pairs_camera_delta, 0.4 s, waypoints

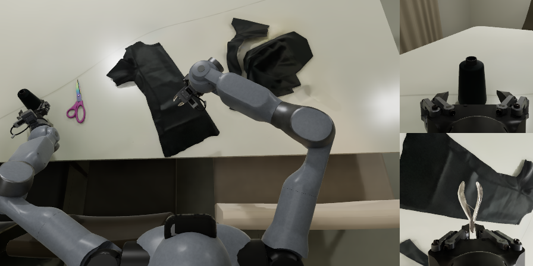R -37 -178 1236, -19 -4 98, -70 -69 -16, 11. L -735 -122 1369, -53 -49 69, 81 -53 24, 89. Camera 1259, -1 -41 -91

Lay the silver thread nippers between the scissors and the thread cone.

R: position x=+0 y=+0 z=+0 grip=-11 | L: position x=+104 y=-14 z=+21 rotation rx=-4.8 ry=+4.9 rz=+10.3 grip=+1
